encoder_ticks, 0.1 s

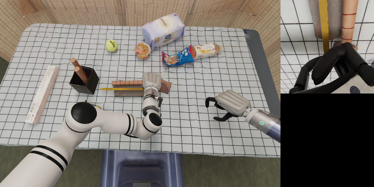R joints 46 -60 -31 -92 -88 70 26, 302 -293 120, -22 46 -86, 90 43 0, 46, tips -9 86 126, -20 126 145, -22 77 84, -37 81 73, -51 82 59. L joints -89 -123 -33 -58 -5 68 70, 435 -63 46, -2 -29 -96, 100 -5 0, 11, tips -5 95 115, 16 109 142, 16 79 82, 31 83 70, 47 86 60. Camera 142 7 739, 36 1 -93, 1 -100 -1
2569,1360,1696,998,1052,2849,2346,46,-9,86,126,-20,126,145,-22,77,84,-37,81,73,-51,82,59,1034,646,1678,1389,1995,2816,2847,11,-5,95,115,16,109,142,16,79,82,31,83,70,47,86,60

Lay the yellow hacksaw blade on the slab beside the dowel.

2569,1360,1696,998,1052,2849,2346,50,-9,87,125,-20,126,145,-22,77,84,-37,81,73,-51,82,59,1008,611,1707,1486,1987,2753,2812,3,-5,95,115,16,109,142,16,79,82,31,83,70,47,86,60
